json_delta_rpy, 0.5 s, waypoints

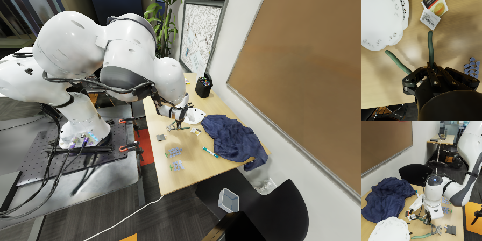R 512 5 50, 2 3 -100, -27 -96 -3, 15. Camera 250 -507 754, 33 61 -73, 92 -37 10

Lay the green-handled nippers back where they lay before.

{"arm": {"position": {"x": -17.1, "y": 73.8, "z": 12.6}, "rotation": {"roll": -1.7, "pitch": 1.4, "yaw": -5.0}, "grip": 0.00}}
